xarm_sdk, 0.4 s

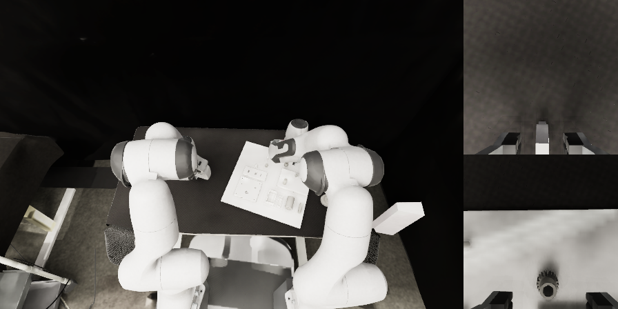R 603 -186 49, -1 0 -100, -28 -96 1, 57. L 494 290 25, 0 0 -100, -24 -97 0, 34. Camera -145 49 1152, 57 4 -82, 7 -100 1
right.set_servo_cartesian([603.2, -185.8, 48.9, 179.7, 0.3, -16.3])
right.set_gripper_position(625)
left.set_servo_cartesian([494.0, 289.8, 25.1, -179.9, 0.0, -13.9])
left.set_gripper_position(368)

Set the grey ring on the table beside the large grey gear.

right.set_servo_cartesian([603.5, -185.6, 39.6, 179.9, -0.1, -16.3])
right.set_gripper_position(436)
left.set_gripper_position(367)
